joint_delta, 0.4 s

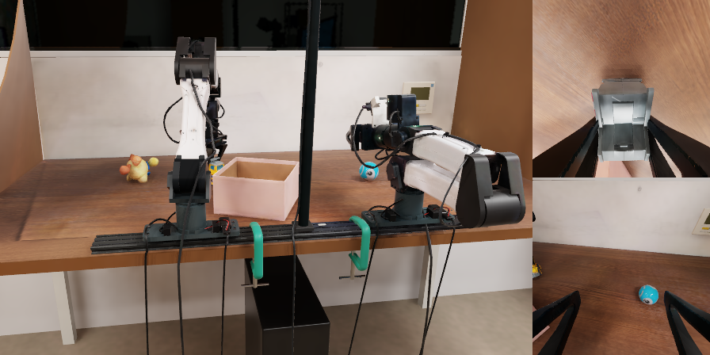R joints 5 1 4 -12 -2 -3, 234 -222 174, 98 11 -16, 12 -99 4, 93. L joints -8 127 101 -65 0 -55, 415 192 54, -1 0 -100, 74 -67 -1, 44. Camera -875 224 422, 94 -15 -30, -16 -99 0

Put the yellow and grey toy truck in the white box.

L498476621376502503456
